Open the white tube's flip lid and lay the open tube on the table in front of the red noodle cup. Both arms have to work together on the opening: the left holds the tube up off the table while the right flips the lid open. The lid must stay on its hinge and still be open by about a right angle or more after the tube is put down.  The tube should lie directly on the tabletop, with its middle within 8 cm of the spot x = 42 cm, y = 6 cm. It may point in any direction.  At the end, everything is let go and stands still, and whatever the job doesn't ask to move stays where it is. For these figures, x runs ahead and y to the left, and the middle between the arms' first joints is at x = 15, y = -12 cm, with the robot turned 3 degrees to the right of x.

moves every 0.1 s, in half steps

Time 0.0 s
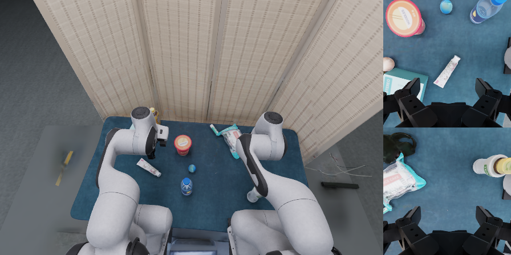C559 R579739358499600499497499400085e576654239 L458738364501600501494501400085e450656246

L490528503498506494495
L480556503495514486495
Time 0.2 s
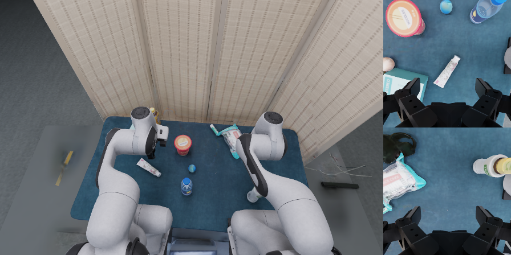C559 R579739358499600499497499400085e576654239 L458739365501600501493501400083e449656246

L470582506493520481495
L466604507490524475495
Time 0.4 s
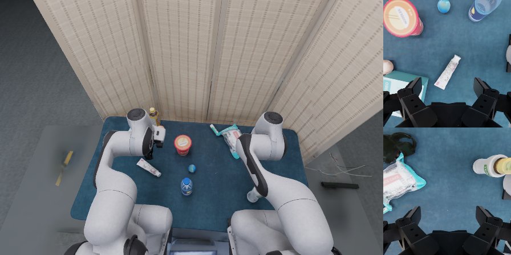C559 R579739358499600499497499400085e576654239 L455743365505600500488500401080e448655247

L469612508488524473500
L475612510488526473500
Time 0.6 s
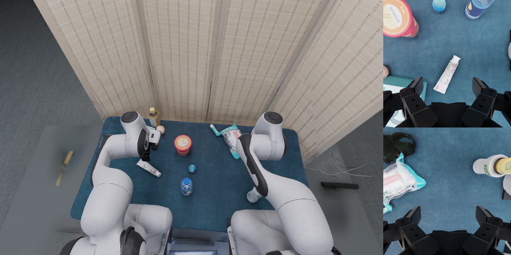C559 R579739358499600499497499400085e576654239 L451750365511599497483499402076e447653252

L479610512488526475500
L479608512488526475500
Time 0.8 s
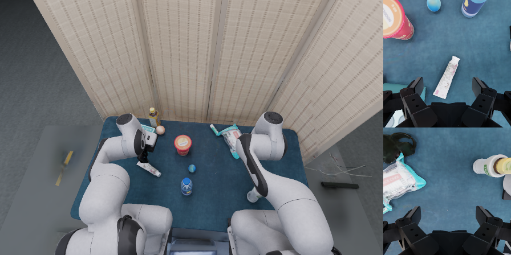C559 R579739358499600499497499400085e576654239 L449757365516598494476498403076e445651258

L479606514488526475500
L477606514490524475491
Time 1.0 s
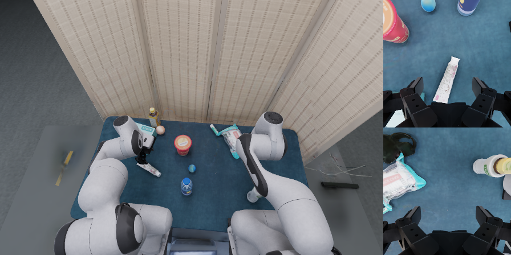C559 R579739358499600499497499400085e576654239 L447764365522597490470497405076e444650265

L473606514490524475491
L471604518490524477492
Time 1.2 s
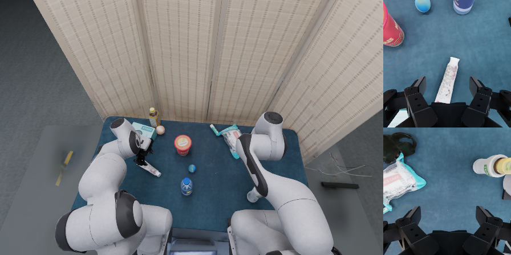C559 R579739358499600499497499400085e576654239 L445771365528595487465498406067e443648272

L467604521488526477495
L466604523488526479500
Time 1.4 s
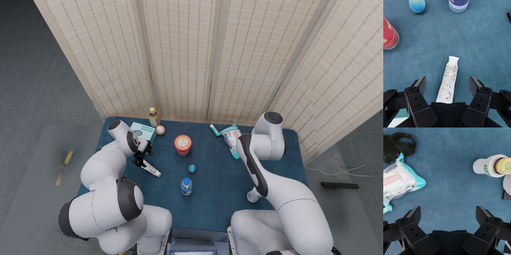C559 R579739358499600499497499400085e576654239 L443777365533593484459499409065e443648282

L466602523489524481495
L471582520491520487500
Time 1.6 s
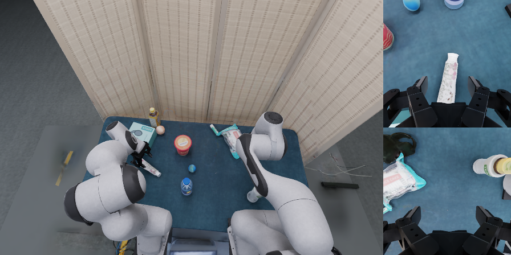C559 R579739358499600499497499400085e576654239 L440784366536591480454499411062e444648292

L475572518491518489495
L481560515493516488500
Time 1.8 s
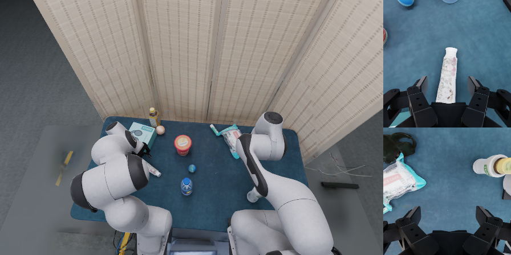C559 R579739358499600499497499400085e576654239 L438789367537590477451498413060e445649300

L485552513493514486500
L487546509493512488500
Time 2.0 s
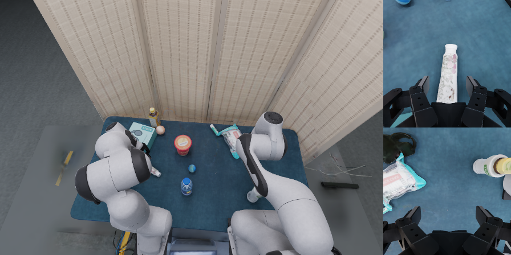C559 R579739358499600499497499400085e576654239 L437792367539589475448499415058e446651306

L488540507493510488500
L488534505493508490500
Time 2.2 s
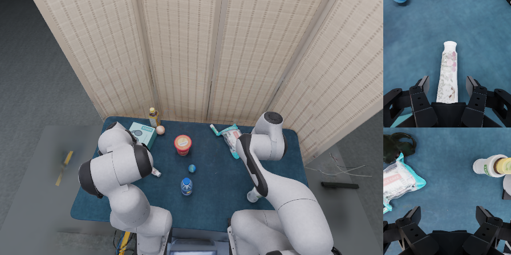C559 R579739358499600499497499400085e576654239 L437794368539588473446499416058e447652310

L490530505495506490500
L488528503495506490500
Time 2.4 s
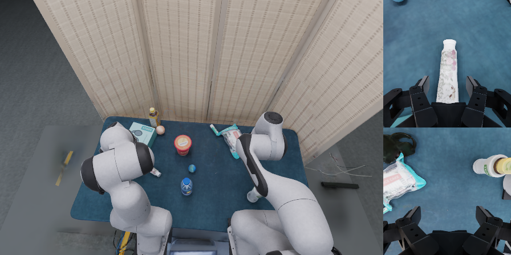C559 R579739358499600499497499400085e576654239 L436796368540587472445498417058e447653313

L488526503497506490500
L488526503495506490500
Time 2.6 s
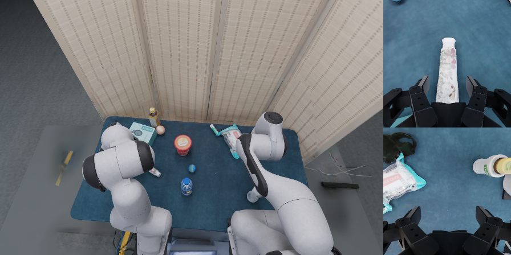C559 R579739358499600499497499400085e576654239 L436797368540587471444499417058e447654315

L492522503497504490500
L496516502497502492500
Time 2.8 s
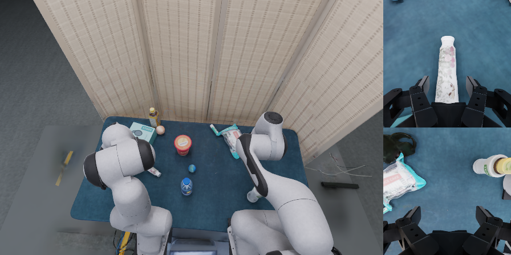C559 R579739358499600499497499400085e576654239 L435798368541587470443499418058e447655316

L498512502497500492500
L500510502498500494500
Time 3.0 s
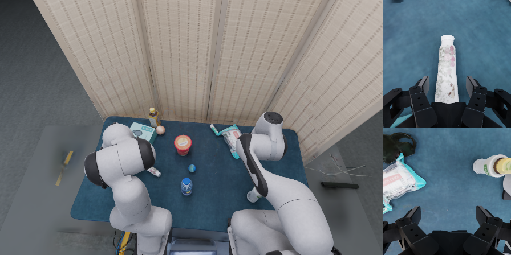C559 R579739358499600499497499400085e576654239 L435798368541586470443499418058e447655317

L500508502498500494500
L500508500498500494500
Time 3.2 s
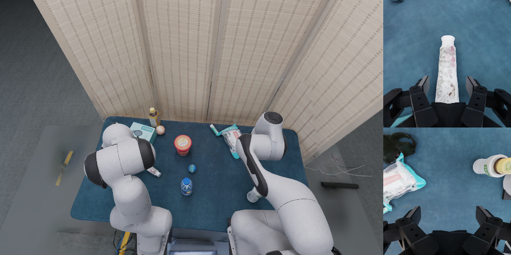C559 R579739358499600499497499400085e576654239 L435798368541586470443499418058e447655317

L498508500
L498508500
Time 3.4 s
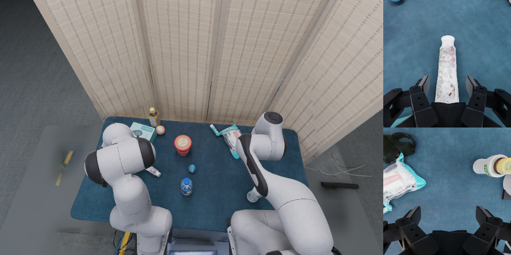C559 R579739358499600499497499400085e576654239 L435799368543585470443499418058e447656318

L498506502
hold
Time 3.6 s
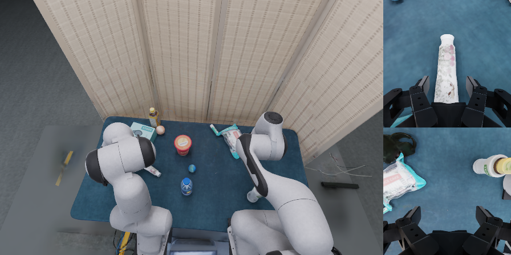C559 R579739358499600499497499400085e576654239 L434800368543585469443499418058e447656319

hold
L504496500
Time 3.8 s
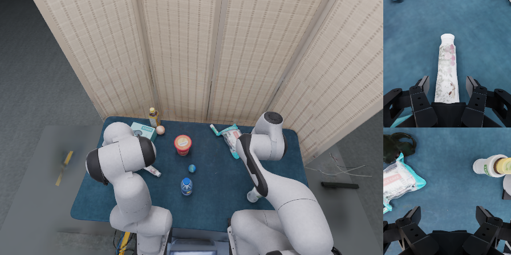C559 R579739358499600499497499400085e576654239 L434800368543585469443499418058e447656320

L502496500
L502496498
L502496498
L502496498
L502496498
L502496498
R484504501498500498500 L508508493
R468506504 L513520491
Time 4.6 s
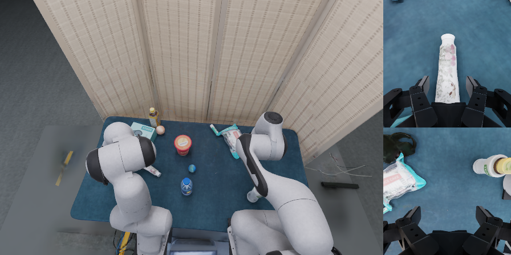C559 R579739358499600499497499400085e575654239 L435800368543585469443499418058e447656320

R446510508496500494500 L517532487
R429516509495502492500 L517544485
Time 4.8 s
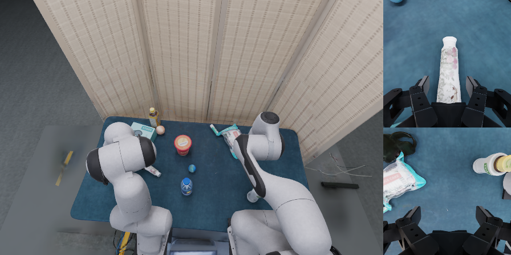C559 R576739358501600499497499400085e575654240 L437801368544584469443500418058e448657320

R413520513493502492495 L511550485
R403524517491502493495 L507554485
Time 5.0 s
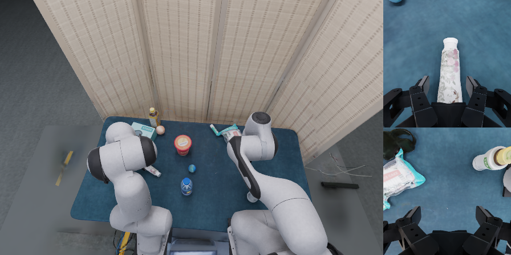C559 R571740358505600498497498400083e575654240 L438803367545584469444500417058e448657321

R397526522489502493494 L503550488
R396528524489504493500 L499544490
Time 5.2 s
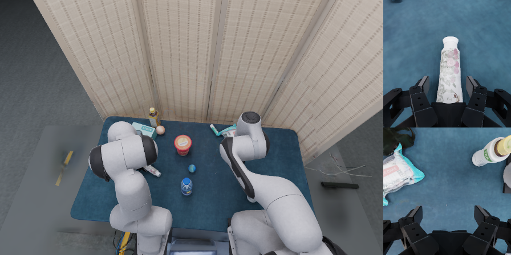C559 R564741358507600497497497400080e574653243 L439806366545584469444500417058e448658323

R421524522490504495500 L495532492
R419524522490504495500 L496526494
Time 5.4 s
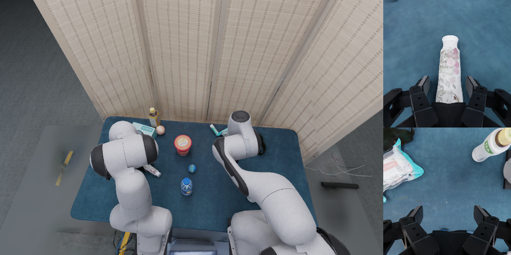C559 R558743359510599495496496400079e573651247 L440807366545584469443499418058e449659324

R415524522490504495500 L494522496
R429520517490504497500 L494520496
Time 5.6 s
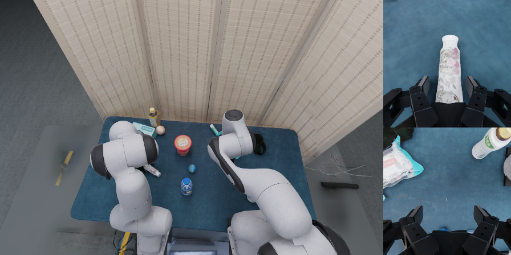C559 R553744360512599494495495400079e573650250 L440807366545584469444499417058e449659324

R417522516490502497495 L494520496
R411524515490502495495 L494520496
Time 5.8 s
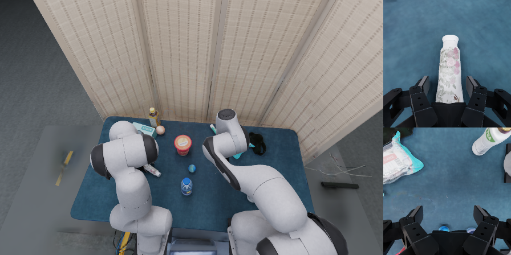C559 R549745361514599493495494400076e572649254 L440808366545584469444499417058e449659325

R427520512490504497500 L494520496
R421522512490504497500 L494520496
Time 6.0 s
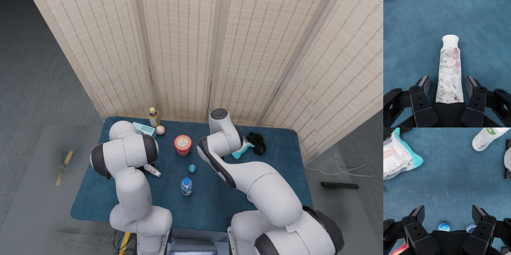C559 R543746362515599492495493400074e571648258 L440808366545584469444499417058e449659325

R419522512488504495500 L494520496
R415522512487504493500 L496516494502502504495
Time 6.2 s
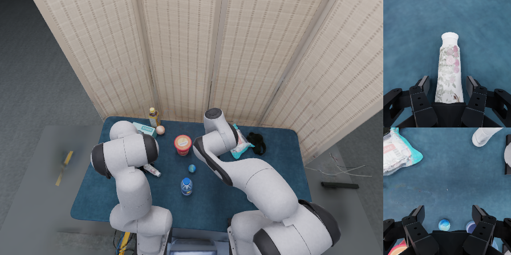C559 R538747363516598491494492400074e570648261 L439809366544585469443499418058e449659325

R413522513485504491500 L498512496502502502495
R421522510487502491500 L500504498502500500492
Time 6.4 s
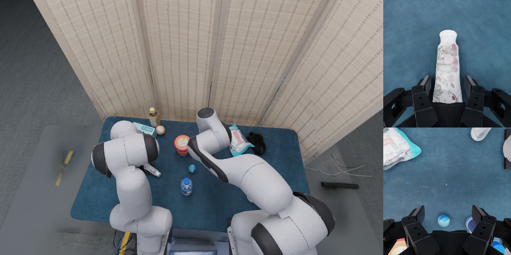C559 R531748363517598489493490401074e569647266 L439810365543585469443499418053e449660326

R433520511487502491500
R459516511489500491500 L500496502500500500460
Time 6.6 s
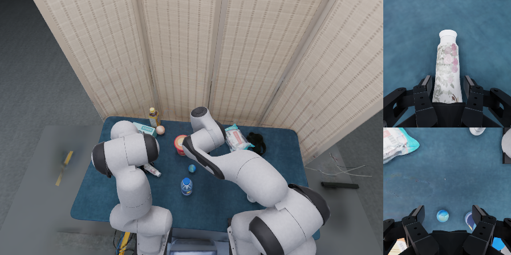C559 R526749364518598487493489401074e568647271 L439811365543585470443500418050e449660326

R481510509491500493500 L500496502500500500460
R494506506493500492500 L500496502500500500460
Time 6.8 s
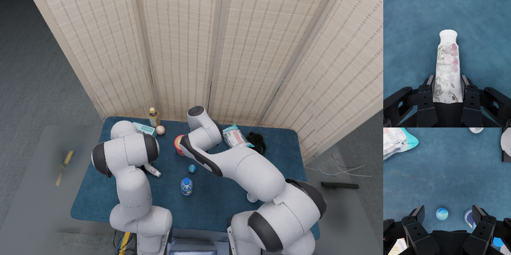C559 R524750364518597486493487401074e568647274 L439810365543585470443500418038e449660326

R502502504495500492500 L500496502500500500462
R504502502497500492500 L500496502500500500462
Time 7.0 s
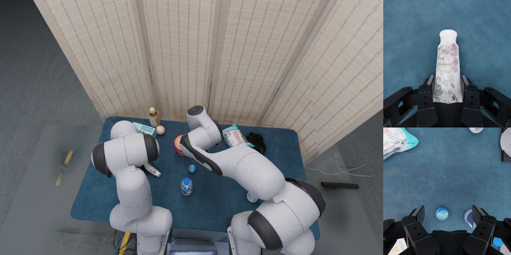C559 R524750365519597486493487401074e567647274 L439810365543585470443500418038e449660326

R504502502498500494500 L500496500500500500462
R500504502
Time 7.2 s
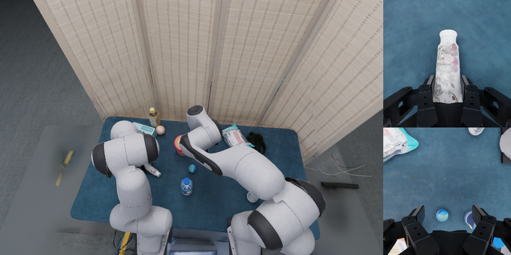C559 R525750365520597485493487401074e567647275 L439810365543585470443500418038e449660326

R498504502
R498504502
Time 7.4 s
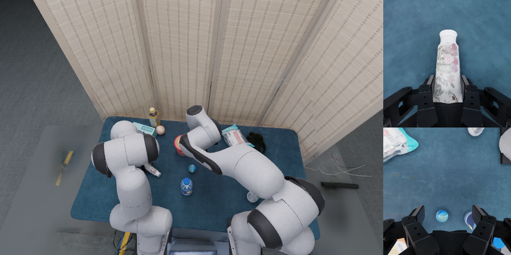C559 R525750365521597485493486401074e567647276 L439810365543585470443500418038e449660326

hold
L500478502
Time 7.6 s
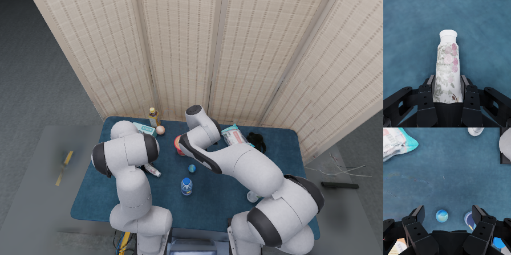C559 R524750365521597484493486401074e567647276 L439810365543585470443500418038e449660326

L502460502
L520436500498490494490
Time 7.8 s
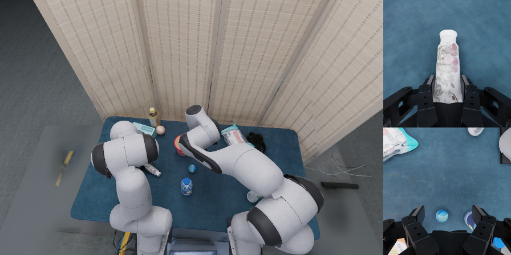C559 R524751365521597484493485401074e567647277 L439809366543585471443501418038e449659325

L538416497495482490490
L537424491493482490490
